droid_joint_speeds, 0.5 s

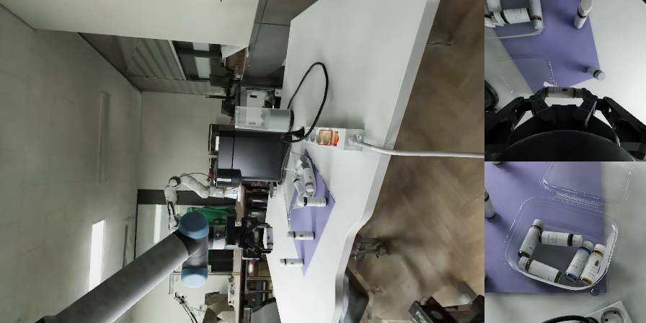R joints -183 -70 111 -135 -86 114, 562 121 106, 7 7 -100, -89 46 -3, 75. Camera -27 -500 283, 87 48 -9, -6 -8 -99

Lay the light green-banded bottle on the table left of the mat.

[0.48, 0.24, -0.05, -0.15, -0.15, 0.63, 0.59]
